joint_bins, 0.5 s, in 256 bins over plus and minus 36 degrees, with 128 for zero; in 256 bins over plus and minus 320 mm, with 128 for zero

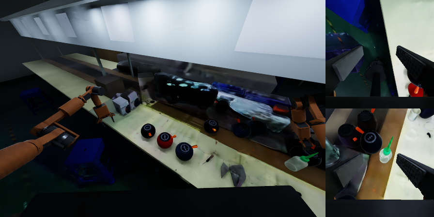R joints 150 -33 -116 -71 19 121 85, 378 -822 210, -19 -54 -82, -95 33 0, 71. L joints -147 -74 132 -49 -43 92 -57, 646 451 147, 1 0 -100, 63 -78 1, 70. Torso joints 90. Base. Camera 53 -2 789, 77 0 -64, -2 -100 -3

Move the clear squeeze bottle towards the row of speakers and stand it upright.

70 125 173 137 116 89 125 255 128 128 128 128 128 128 128 255 128 128 128 128
